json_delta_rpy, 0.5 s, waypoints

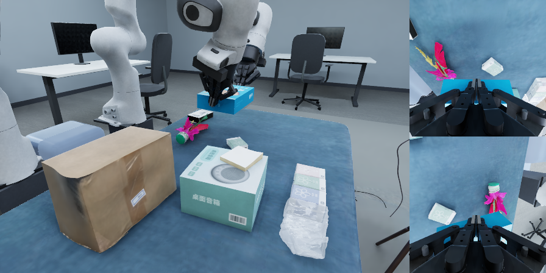R 466 133 179, -33 30 -90, -92 11 38, 1. L 485 329 179, -6 -54 -84, 99 -11 -1, 1. Camera 751 -520 373, -40 82 -41, 90 44 1

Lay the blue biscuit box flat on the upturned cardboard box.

{"right": {"position": {"x": -14.6, "y": -38.9, "z": 25.2}, "rotation": {"roll": 3.2, "pitch": -0.9, "yaw": 0.0}, "grip": 0.00}, "left": {"position": {"x": -22.4, "y": -82.7, "z": 16.6}, "rotation": {"roll": -1.8, "pitch": 0.7, "yaw": -0.6}, "grip": 0.00}}
